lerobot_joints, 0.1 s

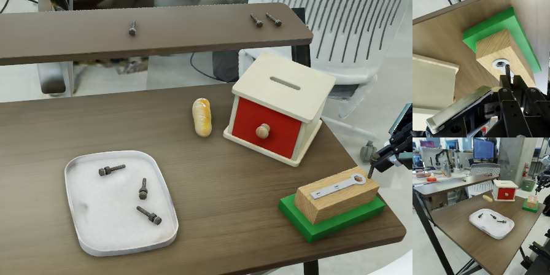R joints -31 41 -9 -94 39 109 -141, 540 -266 104, 8 60 -80, -99 17 3, 13. Camera -97 213 690, 74 -22 -63, -17 -98 15
{"j1.pos": -30.7, "j2.pos": 41.3, "j3.pos": -8.7, "j4.pos": -94.2, "j5.pos": 39.2, "j6.pos": 108.8, "j7.pos": -140.5, "grip.pos": 15}

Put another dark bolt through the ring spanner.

{"j1.pos": -31.9, "j2.pos": 42.3, "j3.pos": -7.3, "j4.pos": -92.7, "j5.pos": 40.7, "j6.pos": 106.7, "j7.pos": -142.9, "grip.pos": 0}
